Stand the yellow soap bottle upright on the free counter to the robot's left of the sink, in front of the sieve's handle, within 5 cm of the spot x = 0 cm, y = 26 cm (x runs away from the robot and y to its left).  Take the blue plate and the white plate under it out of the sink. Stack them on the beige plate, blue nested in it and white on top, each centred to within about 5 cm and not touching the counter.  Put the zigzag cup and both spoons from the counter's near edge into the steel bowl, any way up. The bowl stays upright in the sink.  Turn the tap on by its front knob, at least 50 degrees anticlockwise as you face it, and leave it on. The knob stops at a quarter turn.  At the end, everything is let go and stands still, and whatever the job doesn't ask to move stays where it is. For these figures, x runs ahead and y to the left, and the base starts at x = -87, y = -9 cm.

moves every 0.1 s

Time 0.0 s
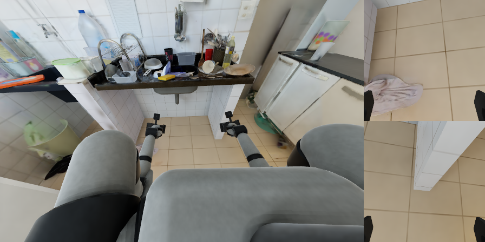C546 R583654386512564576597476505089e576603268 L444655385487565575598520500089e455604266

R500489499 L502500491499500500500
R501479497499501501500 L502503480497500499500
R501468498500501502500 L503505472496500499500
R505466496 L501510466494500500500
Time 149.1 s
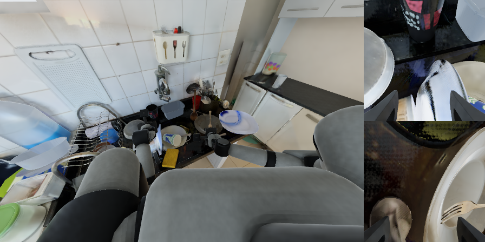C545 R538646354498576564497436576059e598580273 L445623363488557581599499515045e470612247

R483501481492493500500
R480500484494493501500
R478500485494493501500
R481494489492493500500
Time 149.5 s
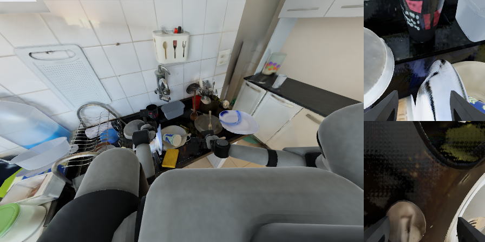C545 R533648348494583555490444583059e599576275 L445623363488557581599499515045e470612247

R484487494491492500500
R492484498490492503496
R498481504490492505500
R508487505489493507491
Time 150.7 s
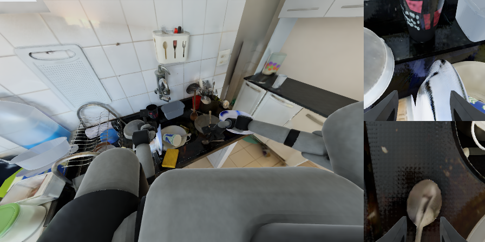C545 R538644345458590497473491596029e607566276 L445623363488557581599499515045e470612247

R504497501492496506493
R500495500491494509493
R502496502492496507500
R501497502497498503500
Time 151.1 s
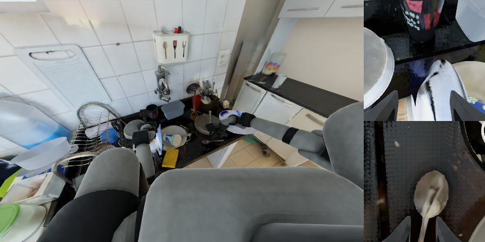C545 R541644344451585483469501595022e605567278 L445623363488557581599499515045e470612247

R495497500
R495496501
R496496501
R496496502
R496496502
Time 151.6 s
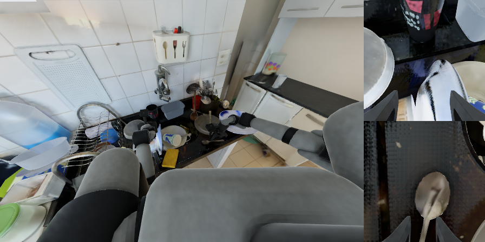C545 R540644344450585482468501595022e605567278 L445623363488557581599499515045e470612247

R496497501
R497497501
R499498501
hold
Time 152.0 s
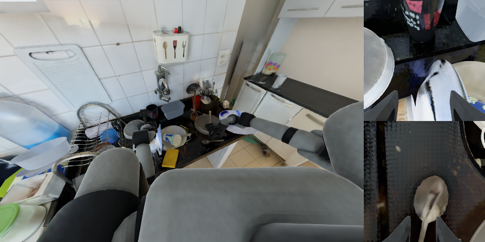C545 R539643344450585483467500594022e605567278 L445623363488557581599499515045e470612247

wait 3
R502501501500503500500
R505503501500505500500
R506504501500507500500
R507503500499505500500
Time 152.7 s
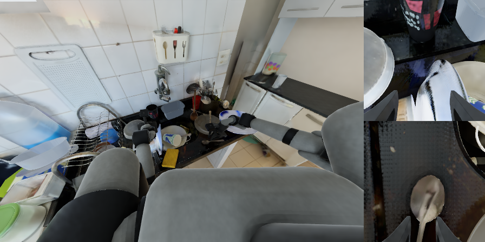C545 R540643345448584486472499596022e605567277 L445623363488557581599499515045e470612247

R507504500499504500500
R507504502500506499500
R508506501500507499500
R508506500499506500500
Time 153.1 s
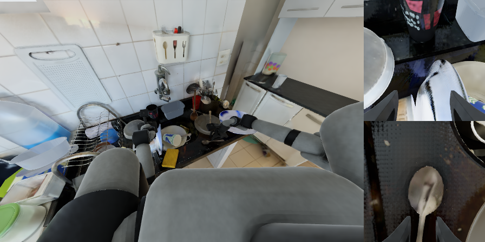C545 R541644346448585489477499597022e606567276 L445623363488557581599499515045e470612247

R506505500499505500500
R506506501500504499500
R505508500500503499500
R504509500499503499500
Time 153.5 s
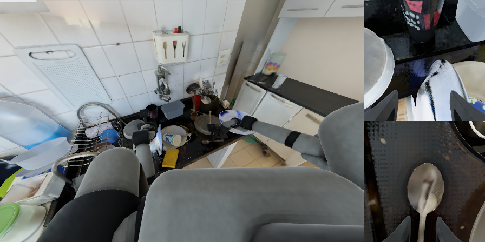C545 R542646345447584491482499598022e606568275 L445623363488557581599499515045e470612247

R503510500
R504510500
R501509500
R502509500
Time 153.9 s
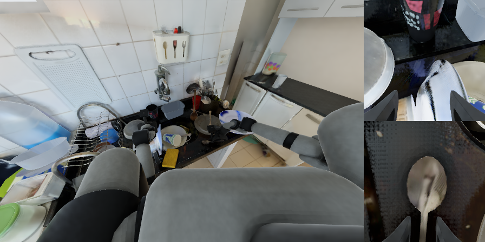C545 R543650345447585491483500599022e606570275 L445623363488557581599499515045e470612247

R502509500
R502507500
R502506501
R502505501
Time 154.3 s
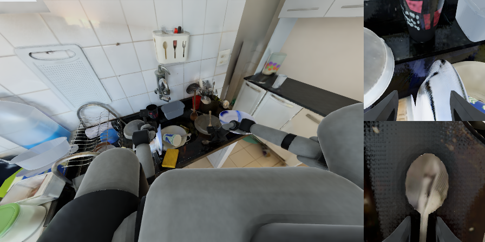C545 R543652345448585491484501599022e605571276 L445623363488557581599499515045e470612247

R503505501
R503505500
R503505501
R503506500
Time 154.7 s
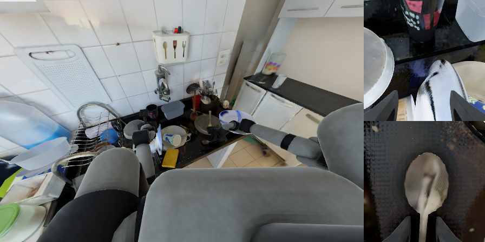C545 R543652345447584491483500599022e605571276 L445623363488557581599499515045e470612247

R500500500500500500500
hold
hold
hold
R501501500500501500478
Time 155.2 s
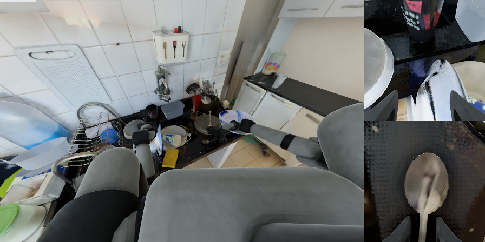C545 R542652346447584491483500599018e605571276 L445623363488557581599499515045e470612247

R500501500500500500478
R501501500500500500486
R501501500500500500486
R501501500500500500486
R499496500500502500490
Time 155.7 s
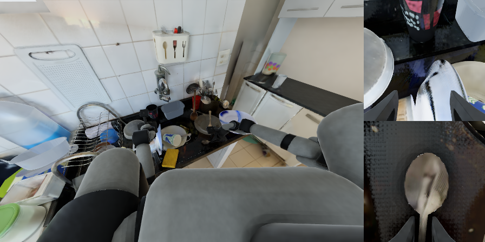C545 R542652346447584491483500599015e604571276 L445623363488557581599499515045e470612247

R497491501500503500490
R487475500500506500490
R482463499500510500490
R487474497500505500490
